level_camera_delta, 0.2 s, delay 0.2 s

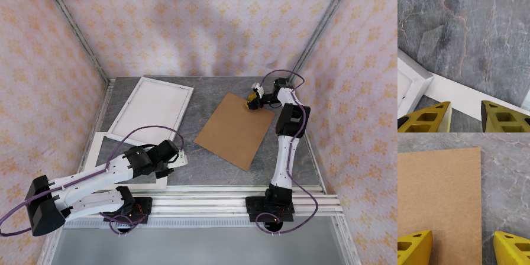R 291 836 681, -76 56 32, 47 14 87, 50. L -128 752 267, 19 93 33, 28 27 -92, 25. Camera 852, 0 87 49, 100 0 0

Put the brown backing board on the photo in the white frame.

R478509474500499500501 L604527449532551521507
